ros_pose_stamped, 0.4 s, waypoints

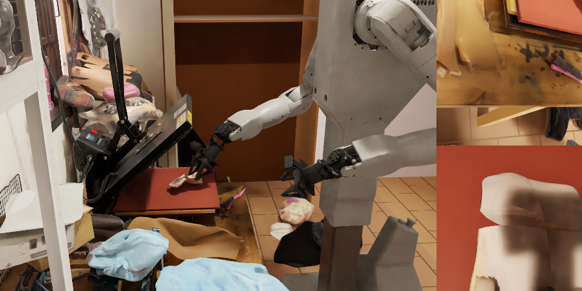R 593 -59 128, 63 38 -68, 59 -81 9, 33. L 318 253 217, 67 -48 -57, -15 -83 53, 55. Base. Camera 650 1492 819, -9 -93 -34, -100 10 0
right_pose: {position: {x: 0.5926, y: -0.0592, z: 0.1279}, orientation: {x: -0.865, y: -0.301, z: -0.393, w: 0.083}}
right_gripper: {position: 0.0332}
left_pose: {position: {x: 0.3177, y: 0.2529, z: 0.2166}, orientation: {x: 0.884, y: 0.032, z: 0.368, w: 0.286}}
left_gripper: {position: 0.0551}
base: {forward: 0.0000, left: 0.0000, turn_left: 0.000}

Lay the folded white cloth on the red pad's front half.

right_pose: {position: {x: 0.5742, y: -0.0635, z: 0.1087}, orientation: {x: -0.869, y: -0.302, z: -0.383, w: 0.083}}
right_gripper: {position: 0.0000}
left_pose: {position: {x: 0.3178, y: 0.2529, z: 0.2166}, orientation: {x: 0.884, y: 0.033, z: 0.368, w: 0.285}}
left_gripper: {position: 0.0546}
